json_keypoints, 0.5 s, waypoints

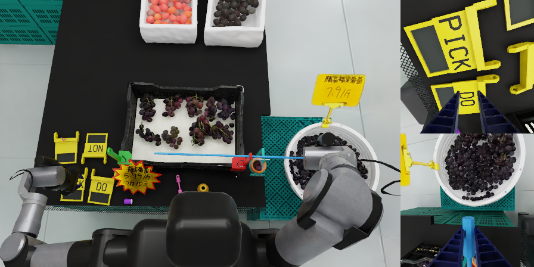R 319 -446 317, 21 -32 -92, -97 2 -23, 17. L 256 498 79, 9 -3 -100, 97 -21 9, 29. Camera 79 -8 1394, 29 -1 -96, 1 -100 2
{"right": {"points": [293.9, -407.5, 427.9, 337.2, -446.1, 321.2, 301.4, -445.4, 312.8]}, "left": {"points": [245.2, 502.1, 198.8, 279.5, 492.8, 81.6, 232.0, 503.1, 77.1]}}

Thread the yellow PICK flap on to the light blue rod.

{"right": {"points": [297.9, -401.2, 429.0, 331.9, -439.6, 320.1, 312.4, -439.3, 315.7]}, "left": {"points": [271.5, 538.7, 199.4, 305.1, 539.0, 81.7, 257.4, 539.6, 77.8]}}
